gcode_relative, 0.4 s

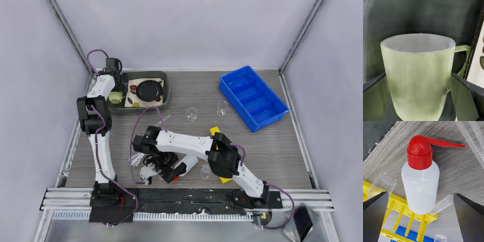R 122 40 82, -19 -18 -97, 67 69 -26, 86. L 557 387 56, 52 29 -80, 17 -96 -24, 75. Camera -171 -10 951, 51 3 -86, 1 -100 -2

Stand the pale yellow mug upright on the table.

T2 G91 G1 X-1.6 Y3.1 Z17.9 A12.7 B1.9 C2.7 S34.6
